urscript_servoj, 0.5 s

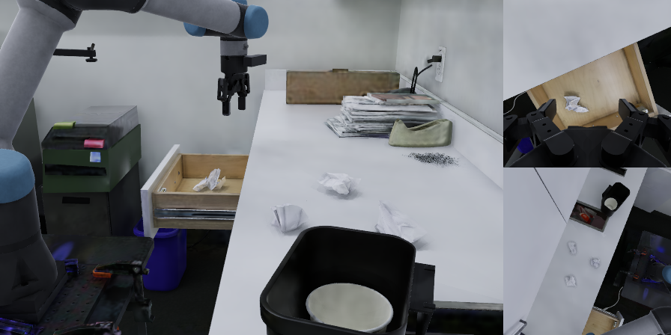R joints -131 -57 70 -102 -90 75, 368 626 116, -1 -1 -100, -44 -90 1, 85. Camera 437 -780 409, -1 95 -31, 100 1 0
servoj([-2.2880, -0.9896, 1.2141, -1.7877, -1.5725, 1.3097])
rq_move(1)

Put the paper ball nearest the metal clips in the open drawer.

servoj([-2.5220, -1.1060, 1.3852, -1.8459, -1.5696, 1.2653])
rq_move(0)
